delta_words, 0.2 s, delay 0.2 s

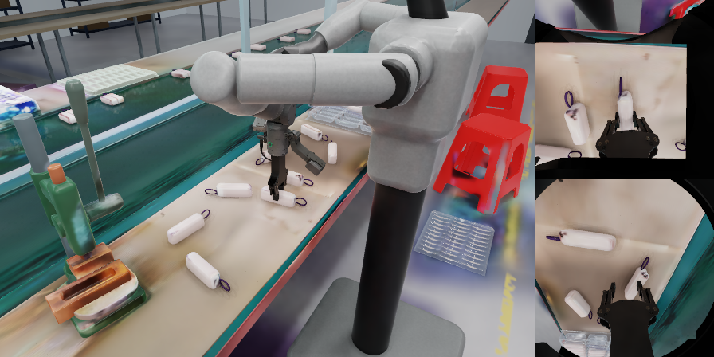R 22 576 1140, 1 100 0, -93 1 38, 51. L 21 613 909, 0 100 -1, -46 0 -89, 28. Camera 640, -1 52 85, 100 2 0

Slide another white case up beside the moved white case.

R left 7 away 18 cw 11 open 1 L right 1 down 1 away 39 cw 4 close 6
